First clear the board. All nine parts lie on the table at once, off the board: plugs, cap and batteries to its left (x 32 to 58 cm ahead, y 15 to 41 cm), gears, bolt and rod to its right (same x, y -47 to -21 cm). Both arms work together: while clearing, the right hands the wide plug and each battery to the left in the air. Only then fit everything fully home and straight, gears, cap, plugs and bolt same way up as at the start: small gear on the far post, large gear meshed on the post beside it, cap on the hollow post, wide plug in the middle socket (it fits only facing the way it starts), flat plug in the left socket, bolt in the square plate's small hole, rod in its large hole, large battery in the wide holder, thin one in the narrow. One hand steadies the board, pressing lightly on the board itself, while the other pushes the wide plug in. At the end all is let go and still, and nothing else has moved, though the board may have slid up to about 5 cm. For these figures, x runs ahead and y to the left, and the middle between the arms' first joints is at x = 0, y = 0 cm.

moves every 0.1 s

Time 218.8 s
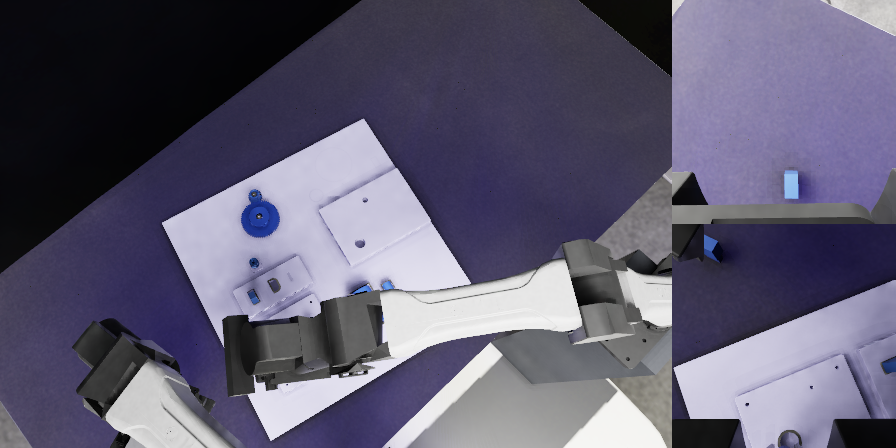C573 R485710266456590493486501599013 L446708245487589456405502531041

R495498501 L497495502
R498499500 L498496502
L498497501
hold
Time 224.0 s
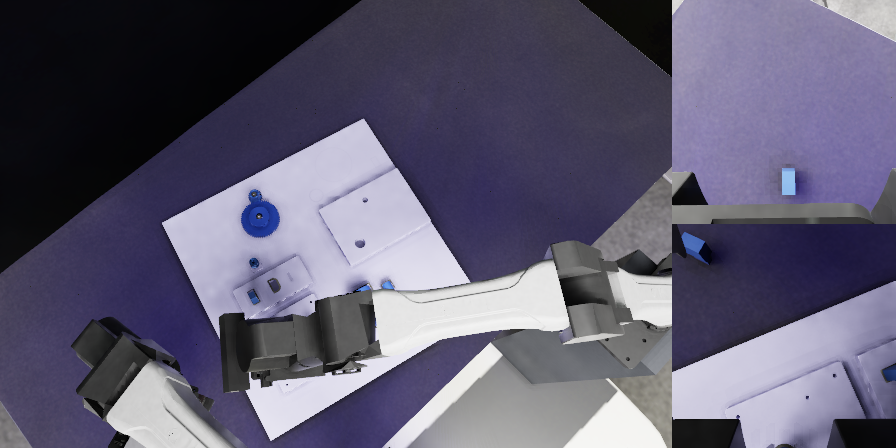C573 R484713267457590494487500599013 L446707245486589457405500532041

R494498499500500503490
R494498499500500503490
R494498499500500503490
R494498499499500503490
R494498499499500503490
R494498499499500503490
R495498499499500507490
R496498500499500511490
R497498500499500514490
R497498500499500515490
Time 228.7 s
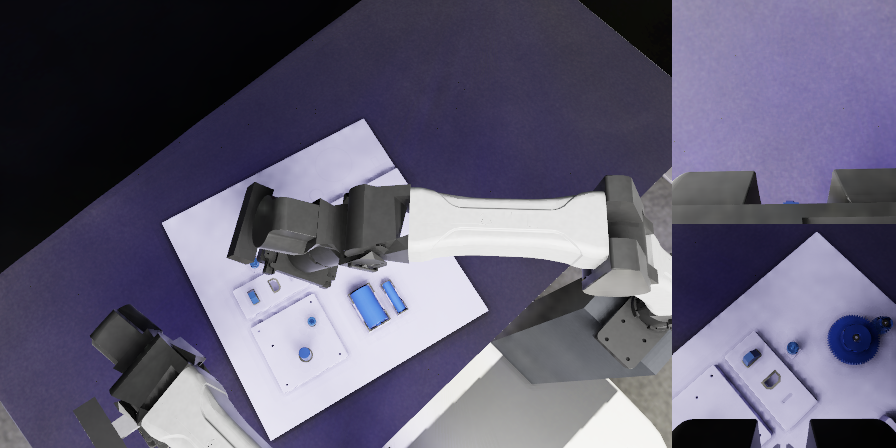C573 R487698300455589509526504597002 L453703254474594479441502581010

R531500574498523482500 L519488547514549498491
R531493572499514490500 L520488546514549498491
R523485574501506498500 L521488545514549498491
R516487572503501504500 L523488544514549498491
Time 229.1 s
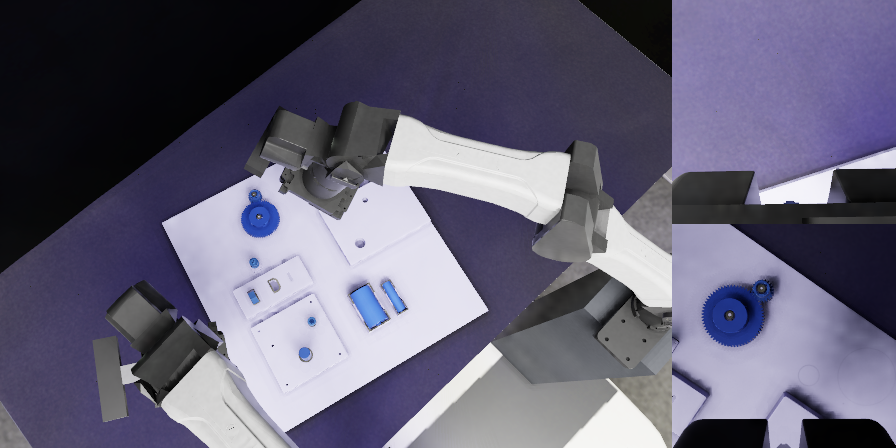C573 R497704322473595513543500590000 L457703264474596498476496597010

R507492571504497507500 L524489544514549498491
R497509546503495507500 L525489544514550497491
R489525524502494506500 L524490545513550497491
R483525506501494506500 L523491546513550497491
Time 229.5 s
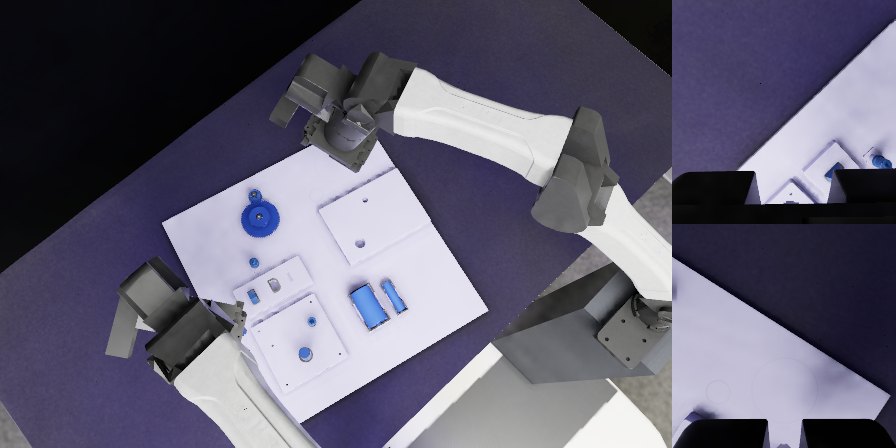C573 R505712342477596514546498589000 L464701276484597520525484595010

R478518497502494507500 L524493545513550497491
R476504499503495510500 L526495542513550496491
R476494501504496511500 L526495539512549496491
R500500500500500500500 L500500500500500500491
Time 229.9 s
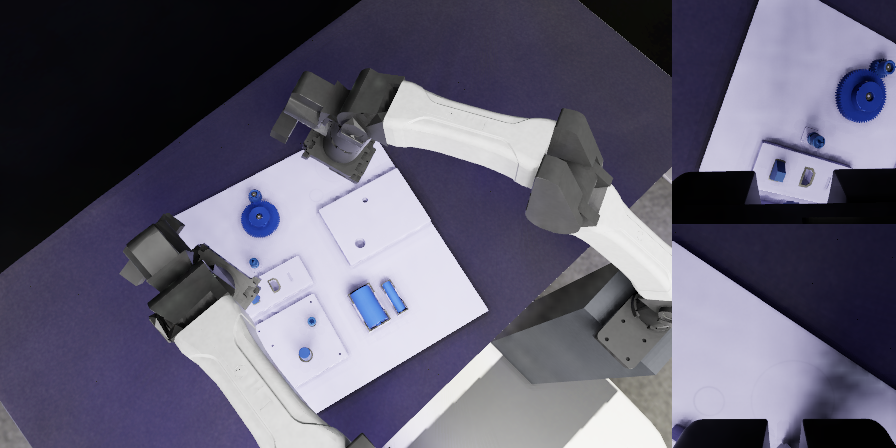C573 R505718341479597512545499589000 L468702288498594534561474575010

R500500500 L500500500500500500491
R500499501 L499499495499496500491
R499499499 L498491503
R499499499 L499491505503501502491
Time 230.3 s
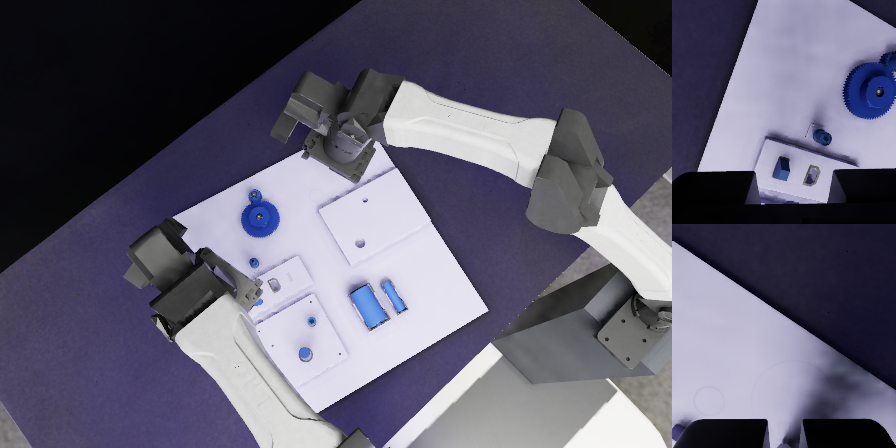C573 R505718341479597512545499589000 L468704287498595531559476577010

R499499499 L499491505503501502491
R499499499 L507492515506512501491
L514493524509523500491
R499500499 L516498529511528500491
R499501499 L521506529511530498491
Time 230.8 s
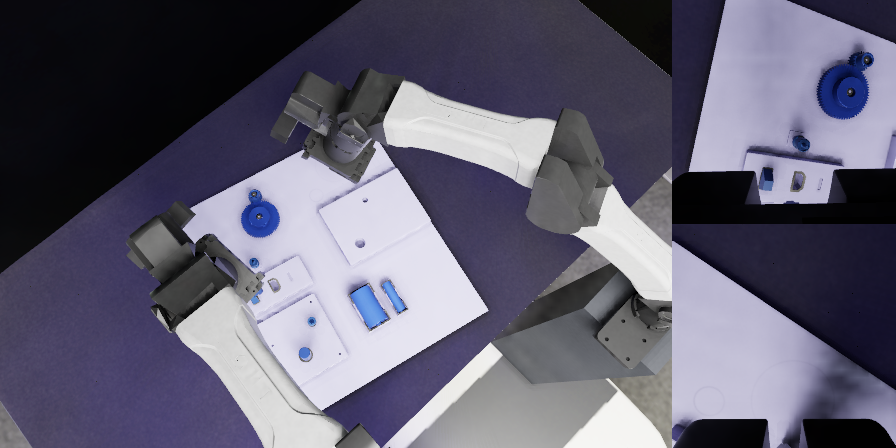C573 R505718341479597512545499589000 L469702290501593536568473568010

L519514520507523497491
L512516513505515498491
L505513510505508500491
L503510508504505500491
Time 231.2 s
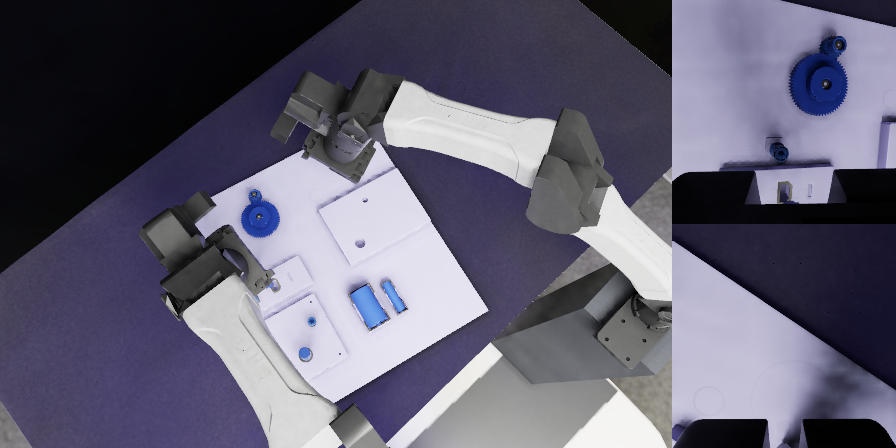C573 R505718341479597512545499589000 L472707294509592539578469555010

L505510506503504499491
L505509505502503499491
L506508504502503499491
L507508503501503498491
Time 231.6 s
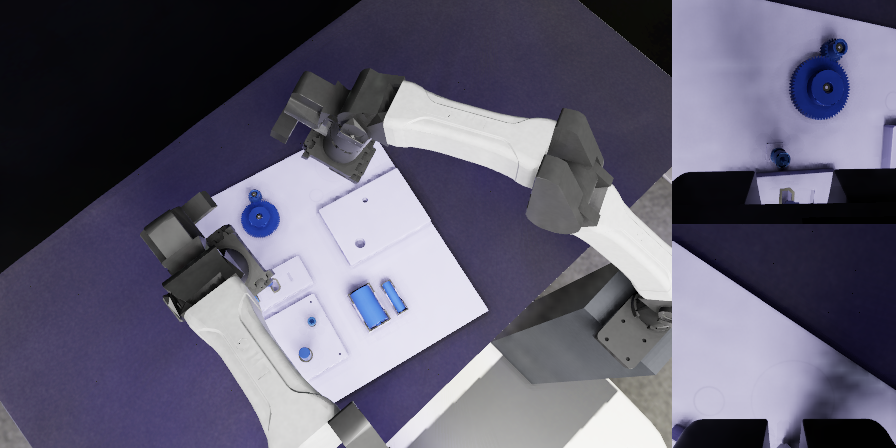C573 R505718341479597512545499589000 L472708295508591540578469554010

L507506503501503498491
L506505504501503498491
L506505504501503498491
L506505504501503498491
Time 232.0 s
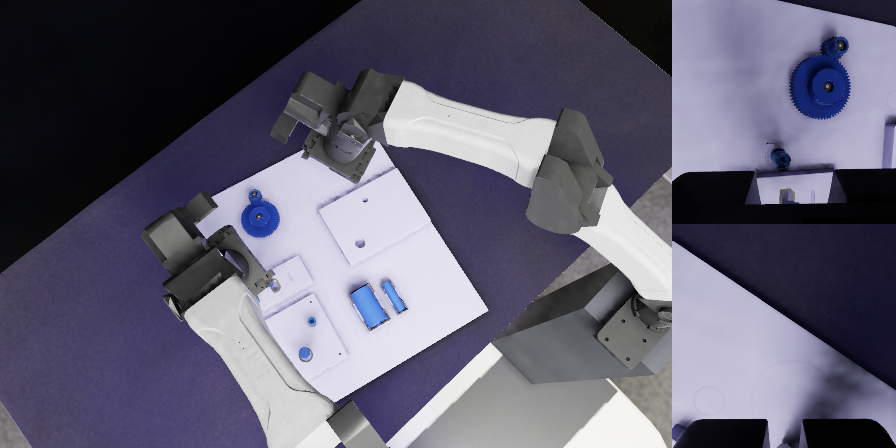C573 R505718341479597512545499589000 L472709295509591540578469553010

L506503503501502498491
L505501503
L504500502
L502501500
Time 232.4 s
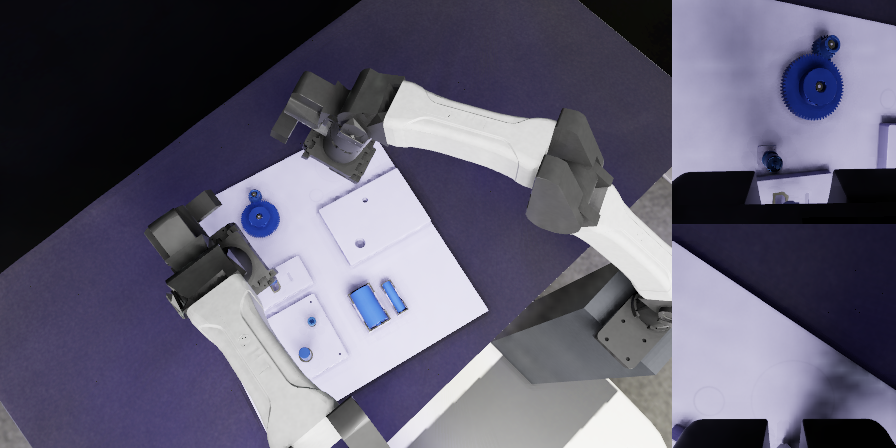C573 R505718341479597512545499589000 L473709296511591541579467552010

hold
hold
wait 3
L500504497499500499491
L500508494497499498491
